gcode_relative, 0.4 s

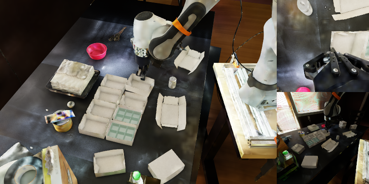R 545 -81 95, -2 1 -100, 40 92 0, 2. Camera 580 717 916, -1 -65 -76, -100 1 0

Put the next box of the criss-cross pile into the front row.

G91 G1 X-5.7 Y-20.2 Z-22.3 A0.2 B0.0 C2.1 S0.0
